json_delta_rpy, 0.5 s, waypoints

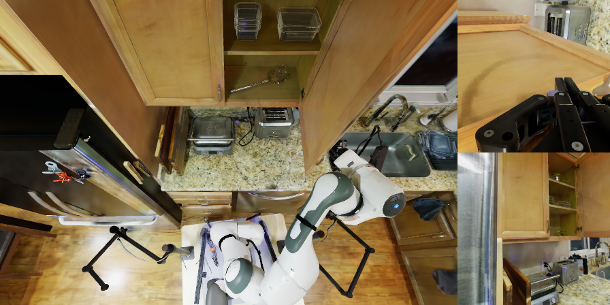R 229 -394 702, 81 -4 -58, -58 5 -81, 1. Camera -121 54 1436, 46 -6 -89, -14 -99 0

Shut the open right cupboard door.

{"arm": {"position": {"x": 76.8, "y": 183.5, "z": 2.4}, "rotation": {"roll": -1.2, "pitch": -0.3, "yaw": 18.5}}}
